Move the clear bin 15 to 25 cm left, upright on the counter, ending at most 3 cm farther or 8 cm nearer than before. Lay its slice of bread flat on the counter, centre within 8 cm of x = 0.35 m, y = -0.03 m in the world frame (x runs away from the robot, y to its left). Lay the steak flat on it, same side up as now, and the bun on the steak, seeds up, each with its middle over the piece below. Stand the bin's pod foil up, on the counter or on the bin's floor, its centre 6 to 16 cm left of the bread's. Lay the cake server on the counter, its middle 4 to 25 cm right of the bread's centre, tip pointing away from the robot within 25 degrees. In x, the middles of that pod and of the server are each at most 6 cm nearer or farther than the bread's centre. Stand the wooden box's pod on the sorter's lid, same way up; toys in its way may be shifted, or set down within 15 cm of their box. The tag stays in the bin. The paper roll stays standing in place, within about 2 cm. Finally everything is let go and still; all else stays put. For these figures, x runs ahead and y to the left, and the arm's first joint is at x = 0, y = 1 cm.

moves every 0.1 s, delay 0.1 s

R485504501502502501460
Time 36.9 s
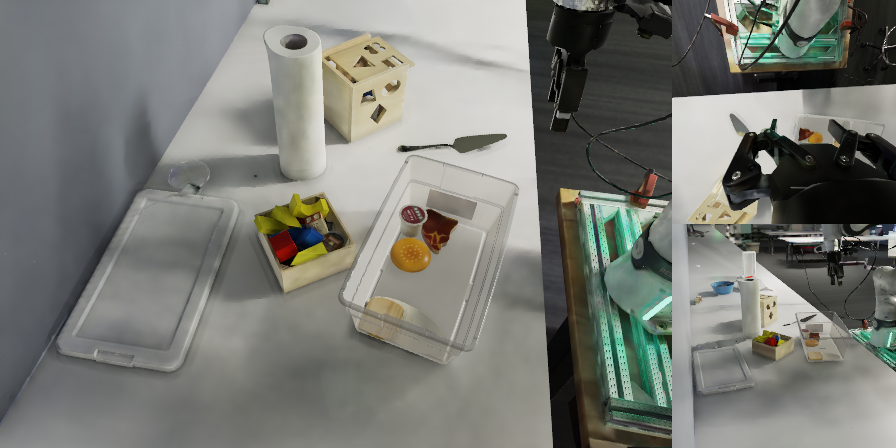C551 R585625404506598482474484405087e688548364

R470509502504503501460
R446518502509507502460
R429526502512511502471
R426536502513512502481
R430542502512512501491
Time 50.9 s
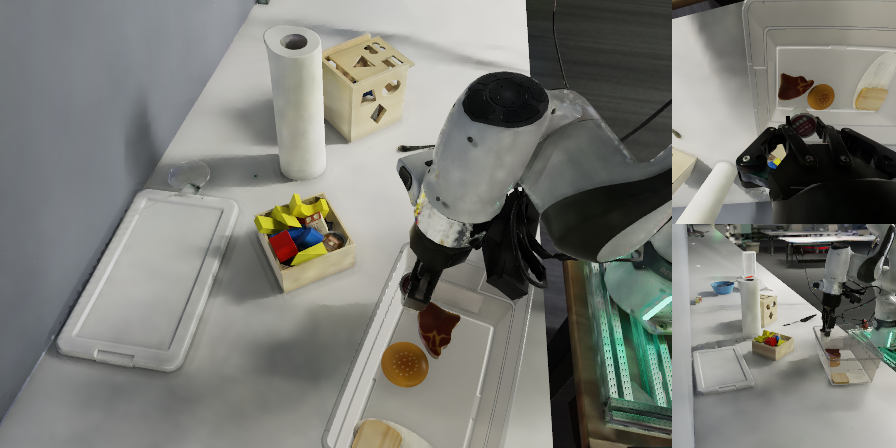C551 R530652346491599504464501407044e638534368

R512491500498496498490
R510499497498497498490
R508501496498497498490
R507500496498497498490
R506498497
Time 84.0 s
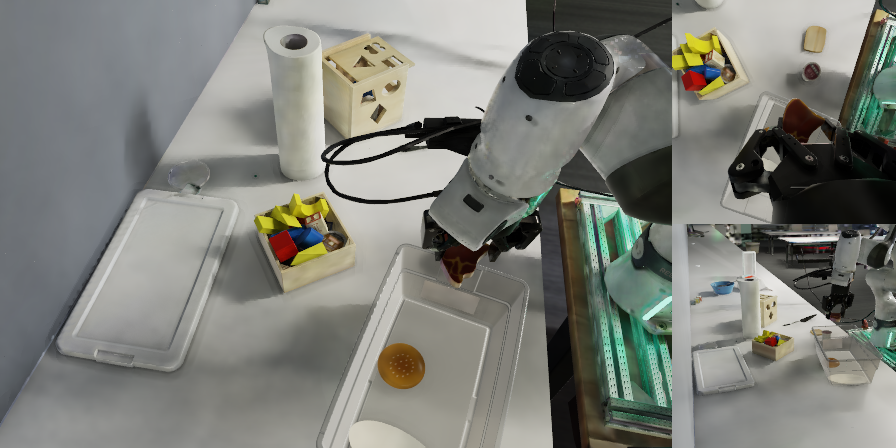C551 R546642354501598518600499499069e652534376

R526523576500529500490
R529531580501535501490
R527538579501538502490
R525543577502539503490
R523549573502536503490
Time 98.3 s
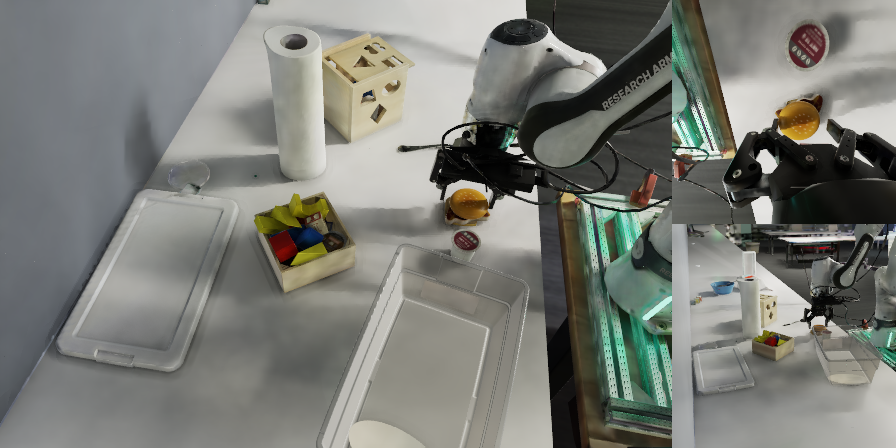C551 R561676406500600500403500524085e643533373

R496444528500524501460
R494446543500537501460
R494453554500545500461
R493465558500550500471
R492474558499552499481
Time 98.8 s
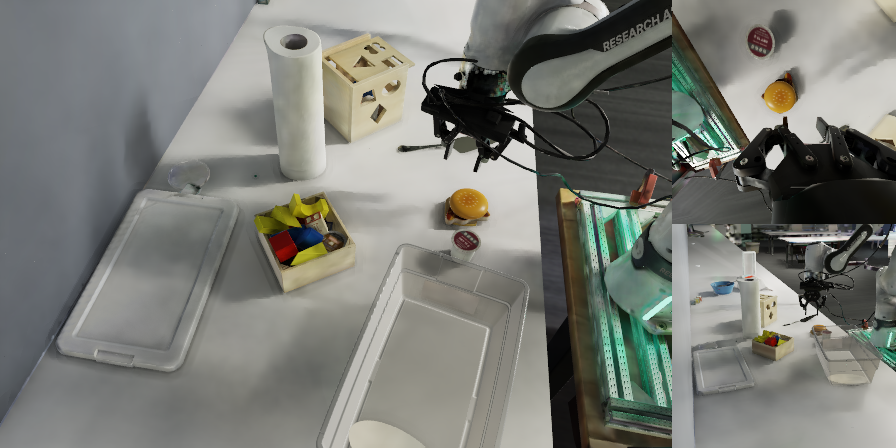C551 R558659419499600501419499559048e648534370

R489484560499552498491
R486491563498552498500
R485506560498546498500
R485518556498540498500
R489527538498527498500
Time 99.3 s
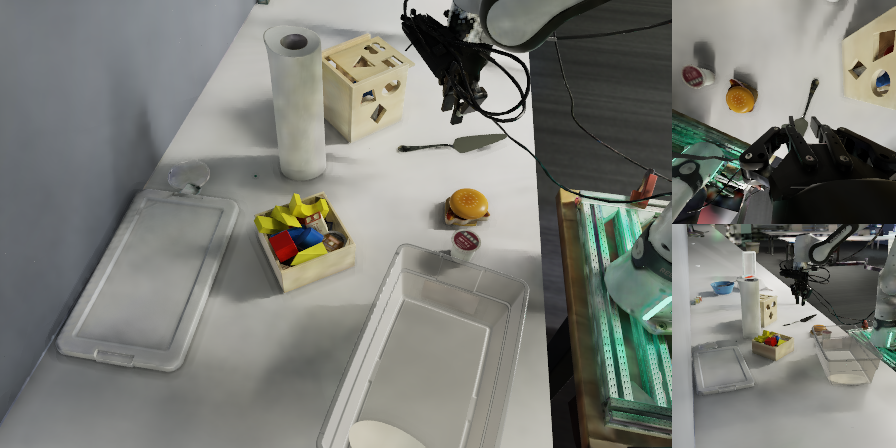C551 R555653442499600501472498596034e640533375

R490531522499516499500
R493522510499508499500
R495512504500503500500
R496502502
R497497502
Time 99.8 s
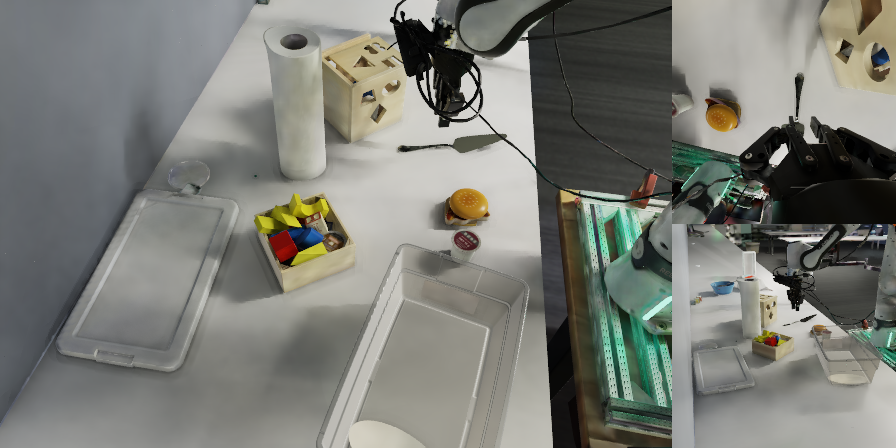C551 R553662450501600499490501600034e630535384

R497497501
R498497501
R499498500
hold
hold
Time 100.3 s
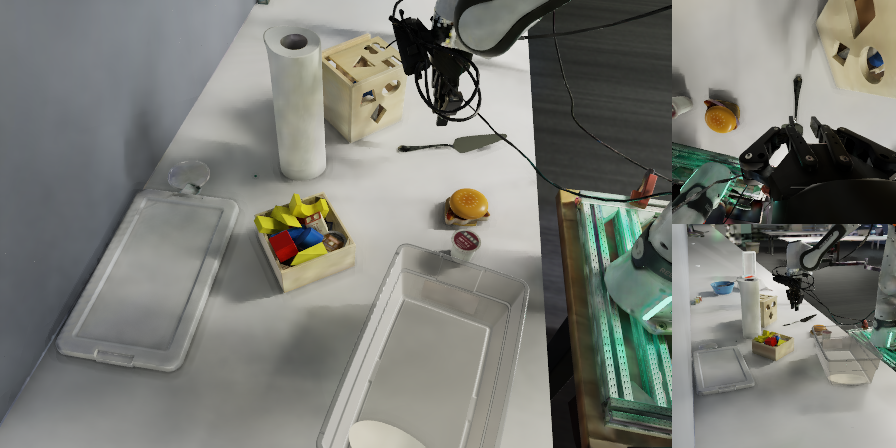C551 R552661450500600500490500600034e630535384

hold
hold
hold
hold
hold
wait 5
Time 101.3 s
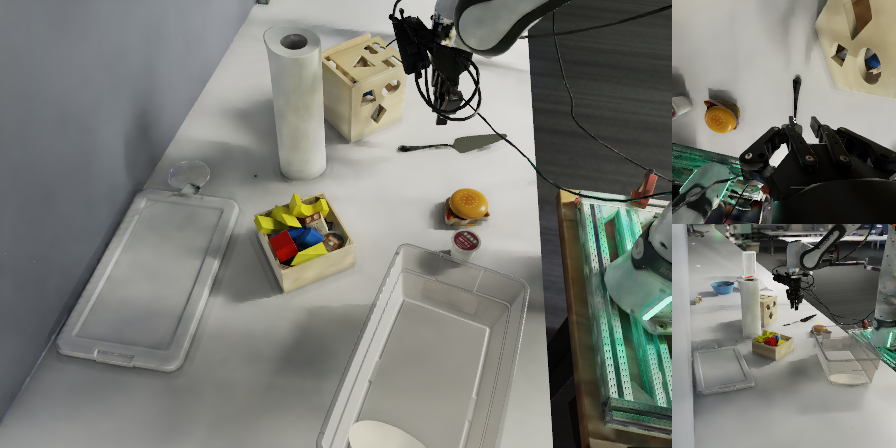C551 R552661450500600500490500600034e630535384

R499513499
R498526499499501500500
R497539499
R495548500
R494547501
